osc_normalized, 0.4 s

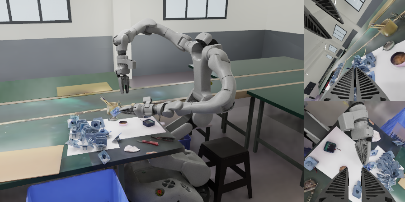R 542 -46 268, 2 22 -97, 79 60 15, 38. L 586 6 158, 73 -66 -18, -48 -31 -82, 2. Camera 965 1620 827, -32 -88 -34, -94 35 0

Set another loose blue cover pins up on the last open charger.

[0.001, 0.001, 0.002, 0.000, 0.000, 0.000, 0.36, -0.149, -0.042, 0.072, 0.250, -0.331, -0.131, 1.00]
